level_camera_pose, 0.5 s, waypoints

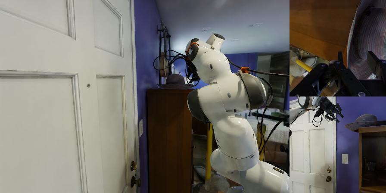R 327 18 1032, -23 67 71, -22 -74 63, 45. Camera 101, 0 13 99, 100 3 0
R582504508477567571478426563045

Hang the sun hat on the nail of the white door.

R581508512478568570479427565045
